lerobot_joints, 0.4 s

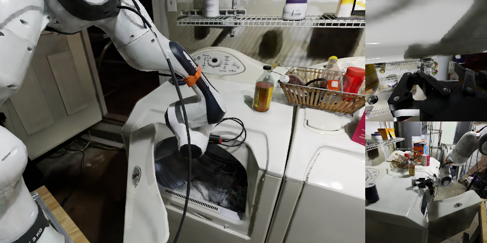R joints 16 41 -25 -121 150 99 -155, 722 29 40, 88 47 -1, -47 88 0, 75. Camera 38 -449 452, 63 57 -52, 65 -76 -3
{"j1.pos": 16.2, "j2.pos": 41.0, "j3.pos": -25.4, "j4.pos": -121.1, "j5.pos": 149.7, "j6.pos": 99.2, "j7.pos": -155.0, "grip.pos": 84}

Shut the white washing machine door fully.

{"j1.pos": 16.8, "j2.pos": 33.0, "j3.pos": -29.5, "j4.pos": -131.4, "j5.pos": 142.8, "j6.pos": 98.3, "j7.pos": -154.9, "grip.pos": 84}
